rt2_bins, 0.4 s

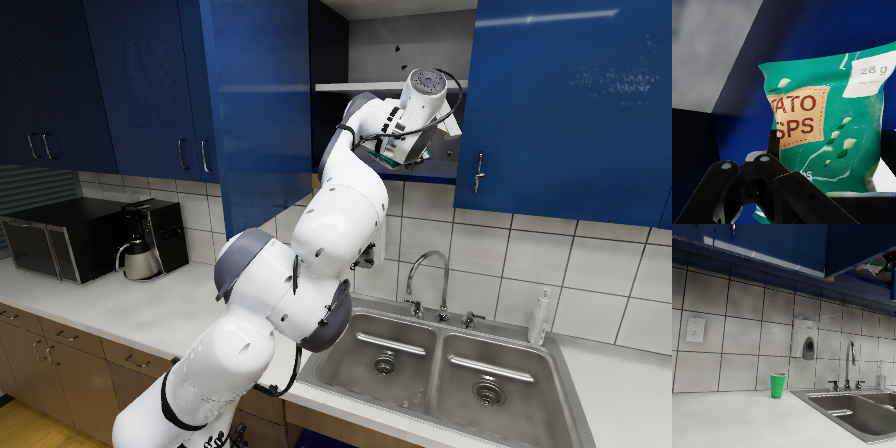R 618 -267 702, 83 24 -51, -35 -49 -80, 73. Camera -361 -432 824, 88 34 -32, 36 -93 0

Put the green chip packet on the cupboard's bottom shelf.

0 160 134 127 128 132 123 41
